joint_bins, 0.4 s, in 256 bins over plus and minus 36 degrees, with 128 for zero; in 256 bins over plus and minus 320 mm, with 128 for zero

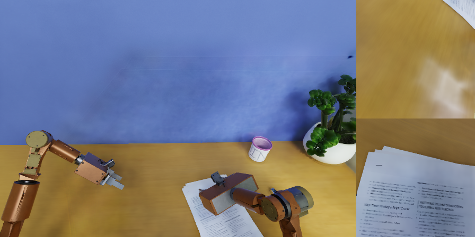R joints 126 -107 -92 -119 -7 93 -12, 552 -127 109, 63 25 -74, 46 -88 9, 84. L joints 38 93 -98 -98 -57 113 7, 567 216 106, -11 -75 -65, -72 -39 58, 84. Base. Camera 208 1 677, 80 0 -61, 0 -100 1

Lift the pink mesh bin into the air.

166 156 169 168 113 129 162 254 128 128 128 128 128 128 128 254 128 128 128
